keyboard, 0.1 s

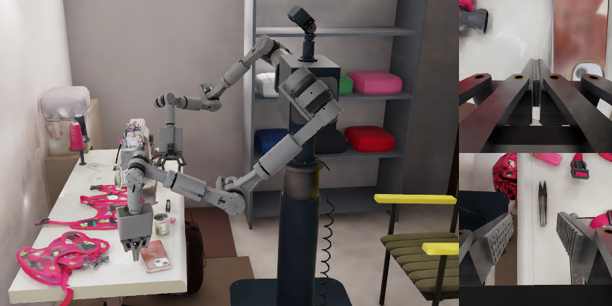R -228 748 1762, 5 87 -49, -100 0 -10, 50. L -286 798 1279, -12 94 33, 94 0 35, 0. Base. Camera 846, 0 34 94, 100 0 0

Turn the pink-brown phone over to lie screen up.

L> f1
